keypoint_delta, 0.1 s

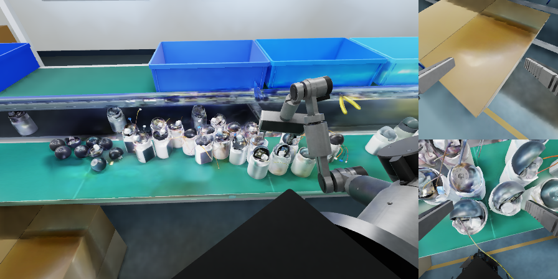R 278 550 638, 10 91 40, 98 -2 -19, 92. L -620 803 124, -45 67 59, 82 4 58, 92. Base. Head -35 41. Camera 760, 0 66 76, 100 0 0

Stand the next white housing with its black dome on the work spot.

R468504479497499501497501501 B500500500
